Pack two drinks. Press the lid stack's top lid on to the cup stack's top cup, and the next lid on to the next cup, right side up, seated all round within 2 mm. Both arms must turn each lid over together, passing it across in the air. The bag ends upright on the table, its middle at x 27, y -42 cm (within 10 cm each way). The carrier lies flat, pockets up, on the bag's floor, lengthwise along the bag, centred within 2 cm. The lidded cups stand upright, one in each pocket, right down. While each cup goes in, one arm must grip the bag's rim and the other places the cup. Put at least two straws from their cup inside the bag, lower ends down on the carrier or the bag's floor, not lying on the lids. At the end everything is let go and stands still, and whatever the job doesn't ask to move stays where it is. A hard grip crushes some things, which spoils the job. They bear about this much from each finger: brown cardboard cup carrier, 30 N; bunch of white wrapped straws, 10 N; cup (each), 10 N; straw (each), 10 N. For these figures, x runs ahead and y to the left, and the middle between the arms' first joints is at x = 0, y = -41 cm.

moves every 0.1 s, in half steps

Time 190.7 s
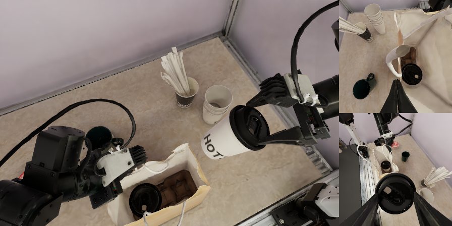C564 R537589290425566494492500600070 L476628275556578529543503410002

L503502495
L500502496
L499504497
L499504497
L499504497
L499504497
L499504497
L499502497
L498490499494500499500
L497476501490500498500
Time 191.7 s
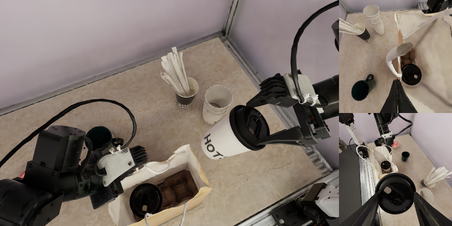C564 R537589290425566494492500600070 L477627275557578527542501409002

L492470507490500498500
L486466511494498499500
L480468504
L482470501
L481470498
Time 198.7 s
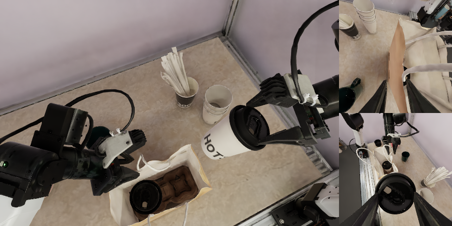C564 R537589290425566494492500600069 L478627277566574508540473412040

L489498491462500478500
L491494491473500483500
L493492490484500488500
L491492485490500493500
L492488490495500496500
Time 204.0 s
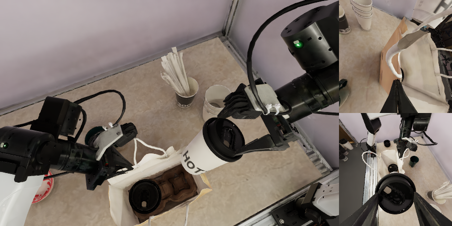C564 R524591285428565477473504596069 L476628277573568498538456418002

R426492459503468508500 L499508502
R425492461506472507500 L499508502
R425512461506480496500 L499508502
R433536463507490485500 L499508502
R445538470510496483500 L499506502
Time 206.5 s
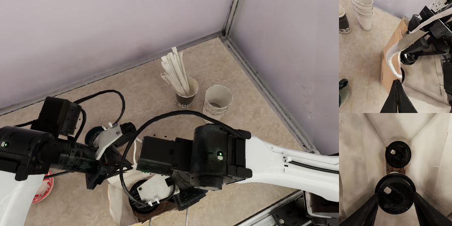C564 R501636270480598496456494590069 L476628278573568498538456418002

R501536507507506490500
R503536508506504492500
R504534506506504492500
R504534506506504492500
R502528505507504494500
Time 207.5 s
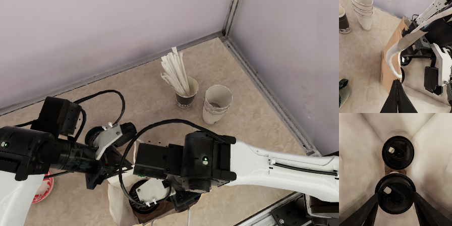C564 R501642271483599498457494590069 L476628278573568498538456418002

R507504503504504495500
R507502503503504497500
R505500503
R506500501
R504498500
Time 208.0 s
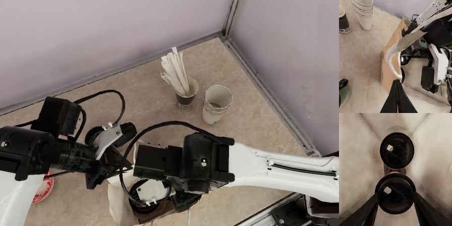C564 R501644272485599500458493591069 L476628278573568498538456418002

R503496499
R503494499
R503494499
R503494499
R503494499
R503494499
R503494499
hold
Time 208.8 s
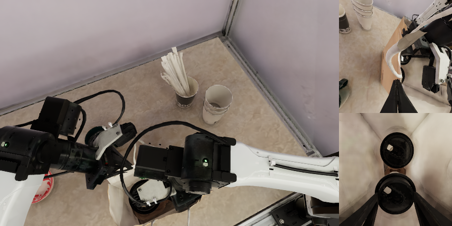C564 R501643272484599501458493591069 L476628278573568498538456418002

hold
hold
hold
R500508500
R502514501
R502520501
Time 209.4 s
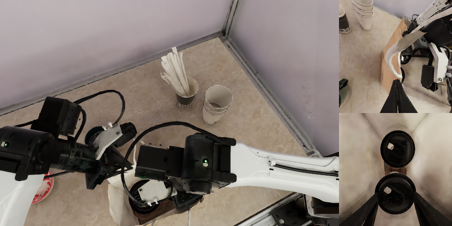C564 R502644271486599500458494591069 L476628278573568498538456418002

R497514501
R492512503
R492512503
R492518503
R494516504
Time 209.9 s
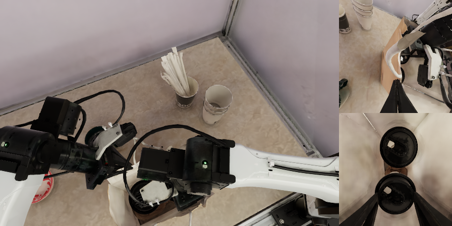C564 R503646271485599500458493591069 L476628278573568498538456418002

R494518504
R496520505
R497522503
R497516503
R497514503
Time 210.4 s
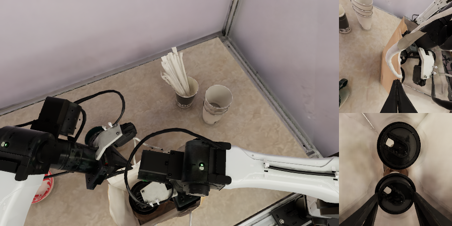C564 R503650272486599501458493591069 L476628278573568498538456418002

R497514505
R497518505
R497514505
R497514505501498503500
R497516505
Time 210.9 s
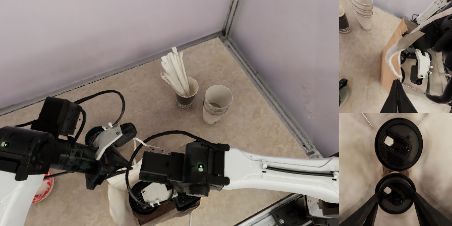C564 R503653272485599501458493591069 L476628277573568498538456419002

R497520505
R497514505
R497516505499498502500
R497516505
R499520506
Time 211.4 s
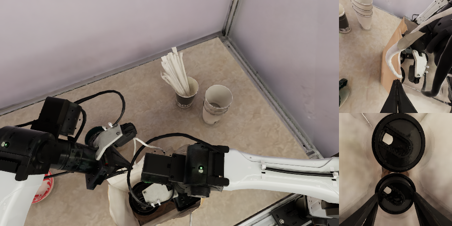C564 R503655272484599501459492591069 L476628277573568498538456419002

R499518506
R499524506
R499530506
R498536508496498498500
R498538508
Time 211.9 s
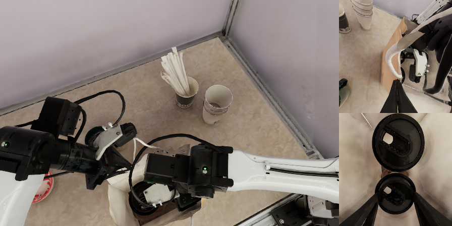C564 R503655272481598501459491591069 L476628277573568498538456419002

R498536508495498496500
R498536504496498494500
R498536504496498494500
R498536504496498494500
R497536505496498494500
R497536505496498494500
R497536505496498494500
R498536504496498494500
R499522502497498497500
R502508501501500498500
R501508503
R502508505
R502508505501500498514
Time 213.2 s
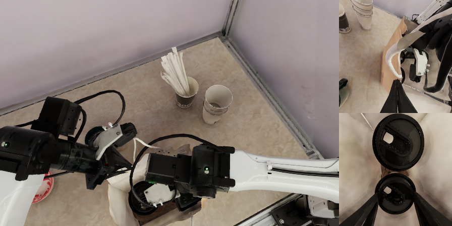C564 R503655272480598502459490591070 L476628278573568498538456419002

R503508503501500498508
R503508503499500497505
R505508503
R504506502
R503506503
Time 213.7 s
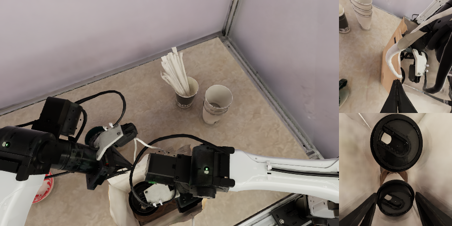C564 R503655272480598502459490591077 L476628277573568497538456418002

R503506503
R490504498
R480502491
R469498486499498497500
R461496484498500495500
R464494483498500495495
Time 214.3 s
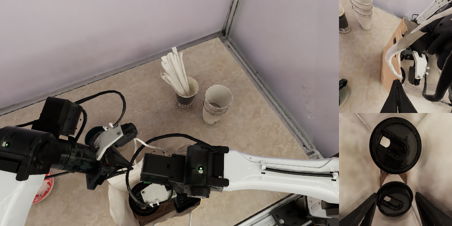C564 R501655271483598502458491591077 L476629277573568497538456418002

R470494484498500495495
R479496488497500497493
R483496490498500499493
R485500489498500499493
R484502491497502501493
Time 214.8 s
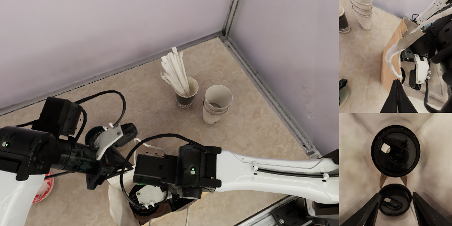C564 R499654271485599501458492590065 L476629277573568497538456418002

R483502490499502502493
R480502491499502502493
R482502492499500502493
R487502494499500502493
R496500498499502502493
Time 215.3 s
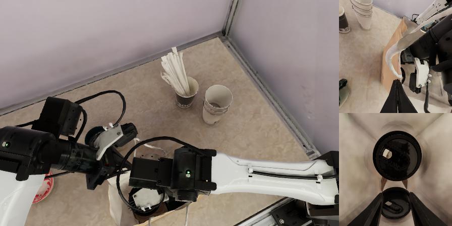C564 R498654270485599501458493590054 L476629277573568497538456418002

R497498501499502502493
R499498502499500502493
R499498502499500502493
R499498502499500502493
R499498502499500502493
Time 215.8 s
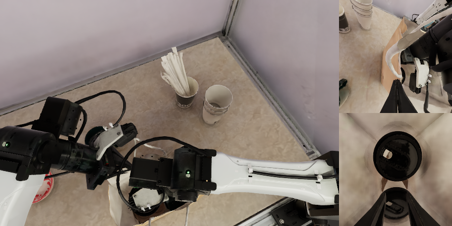C564 R498654269485599500458494591041 L476629277573568497538456418002

R499498502502500501493
R499498502502500501493
R498498504502500501493
R498498504502500501493
hold
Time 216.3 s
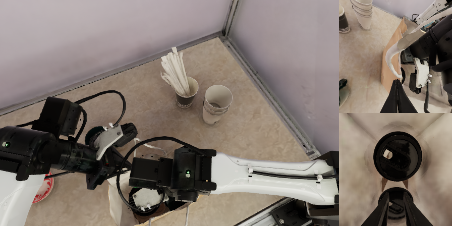C564 R498654269485599500458494591029 L476629277573568497538456418002

hold
hold
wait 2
R499472502499500502500
R499446502497500503500
R499412502491498505500
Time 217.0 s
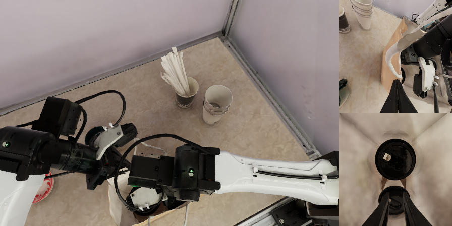C564 R496648269480598500459491591029 L476629277573568497538456418002

R507400503488498503500
R520396500480496510500
R529392500472496518500
R545386503468494527500
R551360504466492540500
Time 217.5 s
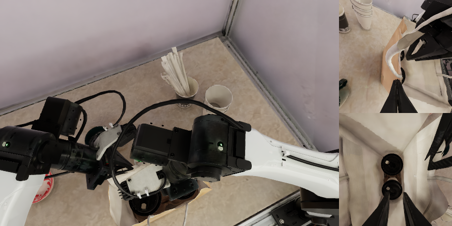C564 R495629272467594491461496592029 L476629277573568497538456418002

R572350511467492553500
R587352516466490559500
R588392519468488556500
R571426517472488551500
R531466503481486535500
